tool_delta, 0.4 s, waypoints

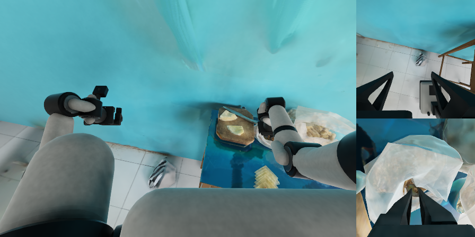R 472 604 459, 35 93 6, 91 -33 -23, 15. L -281 436 420, -1 82 58, 100 0 0, 89. Base. Camera 633, 0 72 70, 100 0 0

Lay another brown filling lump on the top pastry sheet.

R501497503501500501501 L500500500500501500500 B500500500
